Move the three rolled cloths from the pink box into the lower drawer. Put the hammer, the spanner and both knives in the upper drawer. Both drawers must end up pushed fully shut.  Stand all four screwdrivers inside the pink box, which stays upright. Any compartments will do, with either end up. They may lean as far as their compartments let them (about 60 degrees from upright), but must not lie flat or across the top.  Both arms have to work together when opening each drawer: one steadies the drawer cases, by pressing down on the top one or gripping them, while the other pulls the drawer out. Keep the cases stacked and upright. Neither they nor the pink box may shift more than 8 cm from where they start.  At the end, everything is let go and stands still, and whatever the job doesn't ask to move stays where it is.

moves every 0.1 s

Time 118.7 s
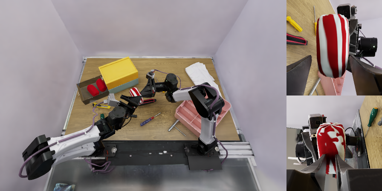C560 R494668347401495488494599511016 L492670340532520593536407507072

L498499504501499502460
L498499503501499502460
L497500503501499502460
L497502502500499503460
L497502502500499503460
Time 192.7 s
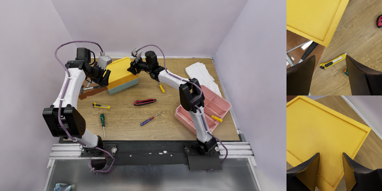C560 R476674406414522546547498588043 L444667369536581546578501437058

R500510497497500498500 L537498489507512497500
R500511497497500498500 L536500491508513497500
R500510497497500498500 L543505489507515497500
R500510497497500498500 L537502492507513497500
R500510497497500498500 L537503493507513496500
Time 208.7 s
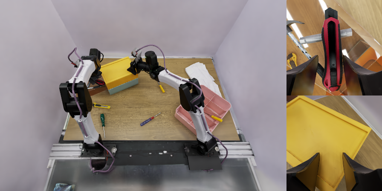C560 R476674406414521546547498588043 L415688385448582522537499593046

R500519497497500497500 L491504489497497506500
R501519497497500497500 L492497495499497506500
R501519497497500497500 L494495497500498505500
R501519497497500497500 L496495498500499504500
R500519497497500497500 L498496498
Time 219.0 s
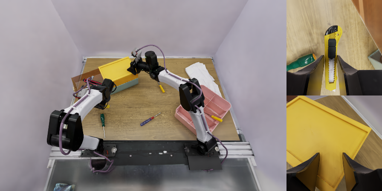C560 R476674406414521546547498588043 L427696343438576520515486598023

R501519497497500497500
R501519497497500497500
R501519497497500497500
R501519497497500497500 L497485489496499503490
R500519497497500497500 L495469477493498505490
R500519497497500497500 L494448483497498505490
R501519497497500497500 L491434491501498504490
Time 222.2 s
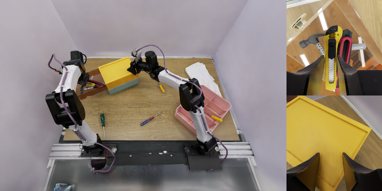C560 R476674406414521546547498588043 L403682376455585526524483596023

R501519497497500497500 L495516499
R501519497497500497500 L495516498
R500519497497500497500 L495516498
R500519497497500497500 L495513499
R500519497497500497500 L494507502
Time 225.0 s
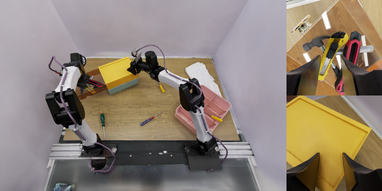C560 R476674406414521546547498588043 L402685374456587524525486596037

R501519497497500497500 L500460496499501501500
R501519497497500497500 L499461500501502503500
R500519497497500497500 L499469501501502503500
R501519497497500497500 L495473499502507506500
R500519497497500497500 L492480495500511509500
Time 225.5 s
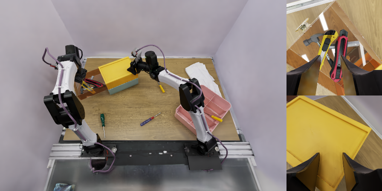C560 R476674406414521546547498588043 L401673376456585528528484595037

R500519497497500497500 L484480487500516514463
R501519497497500497500 L476475483503518517463
R501519497497500497500 L469470476505520521477
R501519497497500497500 L465466477508522523500
R500519497497500497500 L464472477508523524500
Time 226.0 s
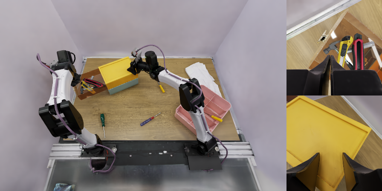C560 R476674406414521546547498588043 L394670368450579535546490588000

R501519497497500497500 L465478478508524524500
R500519497497500497500 L469489480508522523500
R501519497497500497500 L473496482508520521500
R501519497497500497500 L480502491508515518500
R501519497497500497500 L484504499509511515500
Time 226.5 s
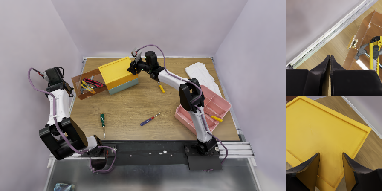C560 R476674406414521546547498588043 L382674353443567548564500577000

R500519497497500497500 L491512507508508510500
R500519497497500497500 L495520508506506507500
R501519497497500497500 L501516509506505505500
R501519497497500497500 L505512511506504504500
R500519497497500497500 L517502519507506504500
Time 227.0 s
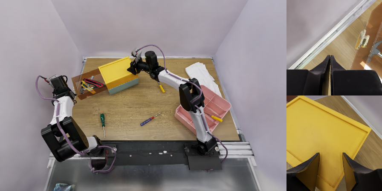C560 R476674406414521546547498588043 L382685352443565551568502574000

R500519497497500497500 L530495526509509504500
R501519497497500497500 L529492525508509504500
R501519497497500497500 L530489524510510504500
R501519497497500497500 L529486524513511504500
R501519497497500497500 L535485525515514503500
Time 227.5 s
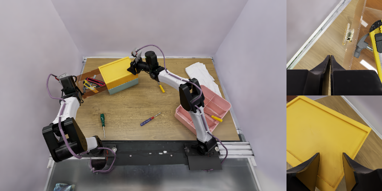C560 R476674406414521546547498588043 L392687359450562560577501564000

R501519497497500497500 L540483528516517503500
R501519497497500497500 L541483528517519502500
R500519497497500497500 L541482529517520501500
R501519497497500497500 L541483528516521500500
R501519497497500497500 L542482528516522500500
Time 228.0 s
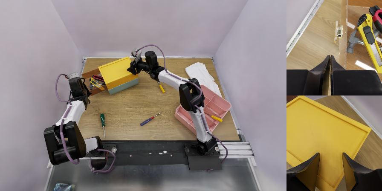C560 R476674406414521546547498588043 L405687365462555575587494548000

R501519497497500497500 L543481527516522500500
R500519497497500497500 L544482526517523500500
R500519497497500497500 L544482525516523499500
R500519497497500497500 L544483525516523499500
R501519497497500497500 L541485523515522498500
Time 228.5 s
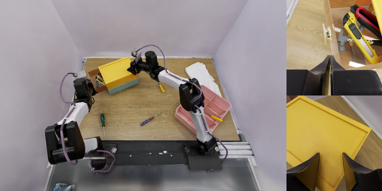C560 R476674406414521546547498588043 L417685372482546587595487527000

R501519497497500497500 L539489521513521498500
R501519497497500497500 L534491517511518498500
R501519497497500497500 L530490515510516498500
R501519497497500497500 L527490513509514499500
R500519497497500497500 L524491512508513499500
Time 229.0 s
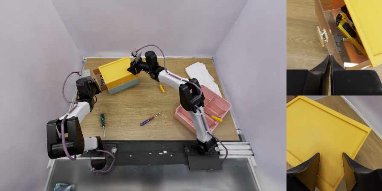C560 R476674406414521546547498588043 L424686376495541591598482513000

R501519497497500497500 L525492512507510499500
R501519497497500497500 L526493513506507499500
R500519497497500497500 L528492513506506500500
R500519497497500497500 L528490514506504500500
R501519497497500497500 L525488514506503500500
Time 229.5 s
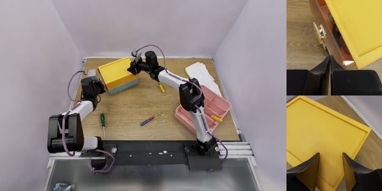C560 R476674406414521546547498588043 L433688378503541591598482505000

R501519497497500497500 L523486515506502499500
R500519497497500497500 L516483514507501499500
R500519497497500497500 L511480513508501498500
R501519497497500497500 L507478513508500498500
R501519497497500497500 L507477513509501498500
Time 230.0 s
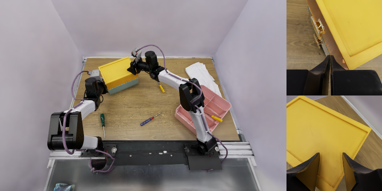C560 R476674406414521546547498588043 L436690379504543590598483504000

R501519497497500497500 L507477513509501498500
R500519497497500497500 L507477513509501498500
R501510496496500497500 L496478506508501499500
R502501495494500496500 L484481498507502499500
R502493495495500496500 L482484492508498499500
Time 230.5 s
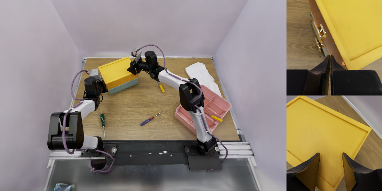C560 R476674406414523546547499588043 L434687380503539592598482505000

R501486496496499496500 L482485488509493500500
R501479498 L491493478506493500524
R502473500 L496503470502495500524
R502467502 L496507475499496500521
R502461504503501503500 L496507483499497500500
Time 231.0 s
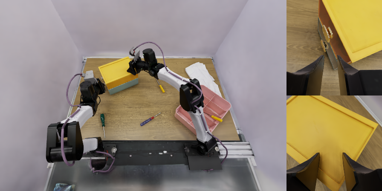C560 R475674404415532543545502589043 L431682376499530595598481507024

R502455506504501504500 L496510489497498500500
R501452507506501505500 L497514489496498500500
R501450509507501506500 L497514489496498501500
R501447511509501508500 L497514489496498501500
R500444513511502509500 L497512491497498501500
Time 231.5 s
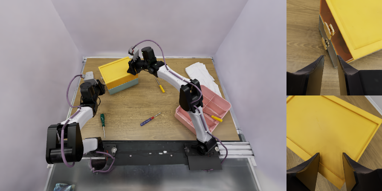C560 R476674402417539540545506589043 L431683374498531595598481509024

R500441514512502510500 L498506494
R499438515513502511500 L499503497
R499435516514502511500 L499501498
R498433516515502512500
R498433517516502512500
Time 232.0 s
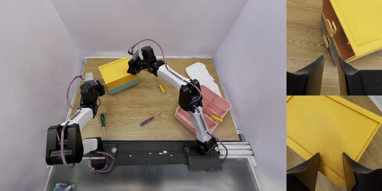C560 R476674401417541539545507589043 L430684373496532595598481510024

R499433517516502512500 L501502500
R499433517516502513500 L501502500
R499433517516502513500 L500502500
R499433517517502513500 L500502500
R499433518517502513500
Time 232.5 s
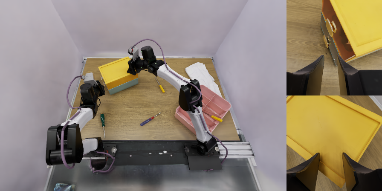C560 R476674401417541539545507589043 L430684373496532595598481510024

R499434517516502513500
R498437516516501512500
R498446512514501510500
R500456509512501508500
R501466507509501506500
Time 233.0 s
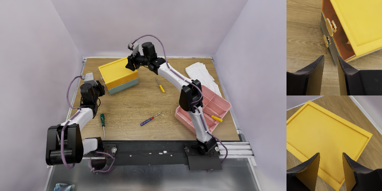C560 R474663404415531542545502589043 L430684373496532595598481510024

R501476506507500505500
R501489504504500503500
hold
R499506499
R499509498
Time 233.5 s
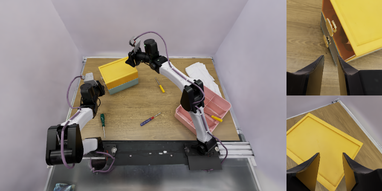C560 R475656406414524545546498589043 L430684373496532595598481510024

R499510497
R499509498
R499509498
R499509498
R499509498
R499509498
R500508499
R500506499
R500504500
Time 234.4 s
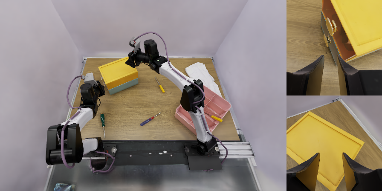C560 R475657405414525544546499589043 L430684373496532595598481510024

R500504500
R500503500
R500503500
R500503500
R500502500
R500502500
R500502500
hold
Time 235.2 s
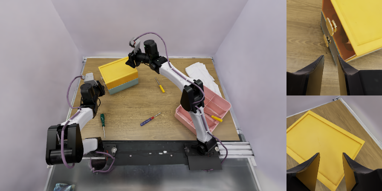C560 R475658405414525544546499589043 L430684373496532595598481510024

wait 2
R513500499500505499500 L495502491492501501500
R526499497500511499500 L490504482484502503500
R538502493498514497500 L486495483483501504536
R544490494500517498500 L482480489487500505536
R540476500503516500500 L485479493491500504526
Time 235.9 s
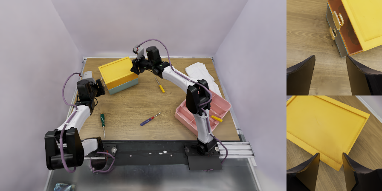C560 R484668399420537548553504585043 L427683370495545589598487512059

R541480501503516500500 L484482498490499504500
R541490501501516498500 L483482501490498504500
R545503497499517496500 L480478507490497505500
R534500501500514497500 L484485505492498504500
R534501501500514497500 L484489505491497504500
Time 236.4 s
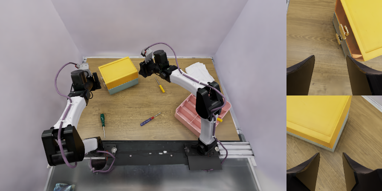C560 R497671396430544557565504576043 L422675373493552585599492513060

R535500501500515497500 L483490505491496504500
R542507496498516496500 L480483511491495505500
R535501500499514497500 L481483509494496504500
R535501501500514497500 L482482510496496504500
R537504500499515496500 L482481511497496504500
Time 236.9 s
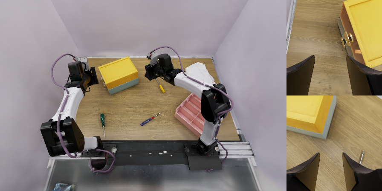C560 R508677392441551563574504567043 L418670378490558580599497515060

R543512496497516495500 L481476517499495504500
R534505500499513497500 L484479513500496503500
R536507500498514496500 L487486505500496503500
R537509499498515496500 L490494498499497502500
R542514496497516494500 L491496497499497502500
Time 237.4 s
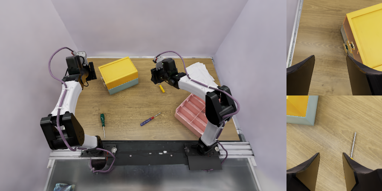C560 R520684389452558566583504556043 L416666382487559580599499516060

R534509498498513495500 L492495499500497501500
R531508500498513496500 L492494500501497501500
R527507500499512496500 L493494500501497501500
R527509499498512496500 L495495501
R526508500499511496500 L497497500
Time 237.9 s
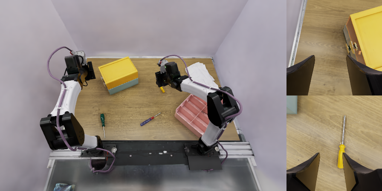C560 R529690387463564567588502547043 L414665382485559580598501518060

R523504501500510497500
R518501502501508498500
R514499503501507498500
R511499503501506498500
R510500503501506498500
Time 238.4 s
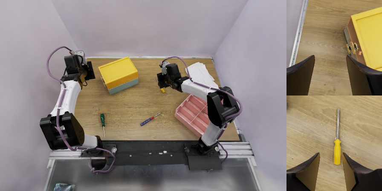C560 R532693386468566567591502542043 L414665382484558580598501519060

R510503502500506498500
R510506501500506497500
R509507501500505497500
R509506501500505497500
R507503502500504498500
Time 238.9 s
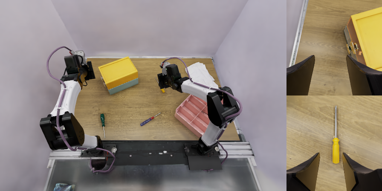C560 R533694386470567568592501540043 L414665382484558580598501519060

R506502503500504498500
R506502503500503498500
R506502503501503498500
R505502502501503498500
R504502502
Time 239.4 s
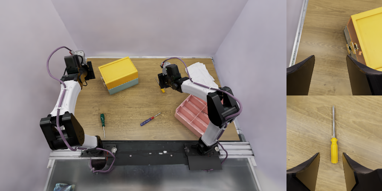C560 R535694386472567569593500538043 L414665382484558580598501519060

R503502501
R501502501
R500502500
hold
hold
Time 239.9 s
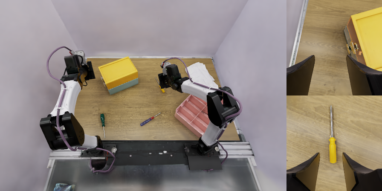C560 R535695386474567569593499537043 L414665382484558580598501519060

hold
hold
hold
hold
hold
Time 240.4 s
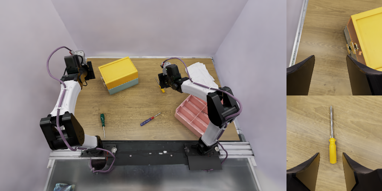C560 R535694387473567569593499537043 L414665382484558580598501519060

R498513505501498501500
R497525509504497503500
R498536507502497502500
R500538503501497501500
R499525503502497501500
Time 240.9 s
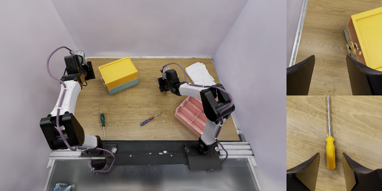C560 R536707387474568568593499536043 L414665382484558580598501519060

R497514504503497502500
R497512503502497501500
R498515501501497500500
R499512499
R500508499
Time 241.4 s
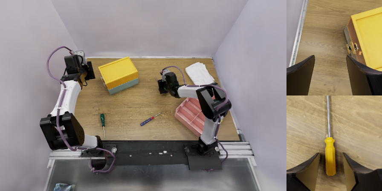C560 R536712387473566570593500536043 L414665382484558580598501519060

R500506498499497499500
R500506497498497499500
R501506496498497499500
R501506496498497499500
R501506496498498499460
